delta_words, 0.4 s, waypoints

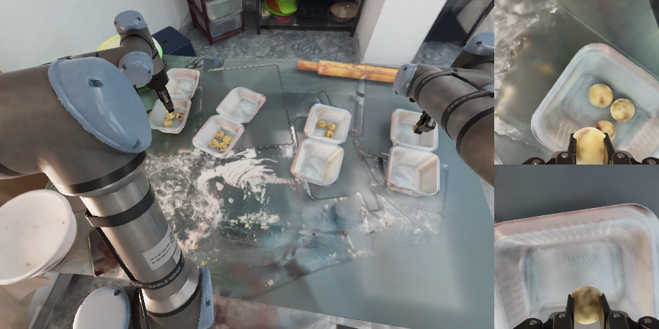R 533 724 545, 0 100 0, 45 0 89, 25. L -321 673 642, 0 100 0, -47 0 88, 26. Camera 781, -6 86 50, 100 6 0

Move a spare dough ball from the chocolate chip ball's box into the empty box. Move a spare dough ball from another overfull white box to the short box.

R down 29 near 1 tipaway 0 close 24 L right 0 tipaway 0 close 26
